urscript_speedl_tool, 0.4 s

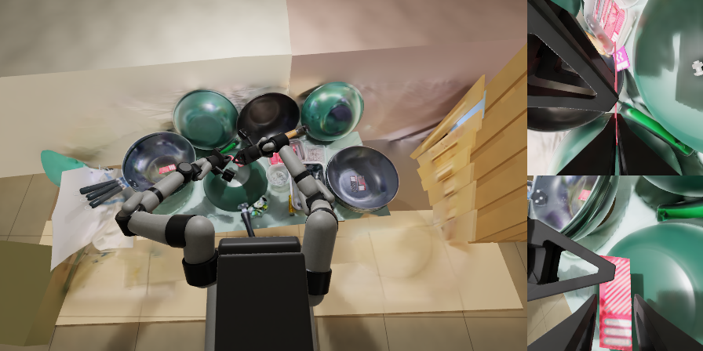R -106 1129 656, -77 64 2, 50 58 64, 33. L -141 1129 664, 59 58 56, -42 82 -40, 1. Camera 1313, 1 89 46, 100 -1 0

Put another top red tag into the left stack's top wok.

speedl(in_tool([0.004, 0.002, -0.030, -0.01, -0.01, 0.00]), a=5) # right
rq_move(165) # right
speedl(in_tool([-0.020, 0.014, -0.006, 0.00, -0.02, -0.01]), a=5) # left
rq_move(255) # left
